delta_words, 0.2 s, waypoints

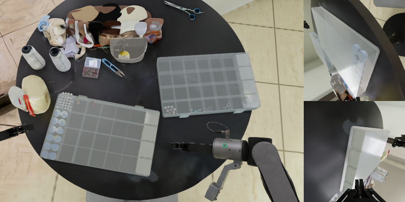R 118 781 105, -84 52 16, -54 -84 -8, 0. L -312 773 153, 75 49 43, -56 83 3, 0. Camera 857, 7 95 30, 100 -7 0

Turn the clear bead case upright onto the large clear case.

R left 6 down 6 near 3 tipaway 4 ccw 6 tipright 3 L left 1 down 11 near 3 tipaway 3 cw 1 tipright 2
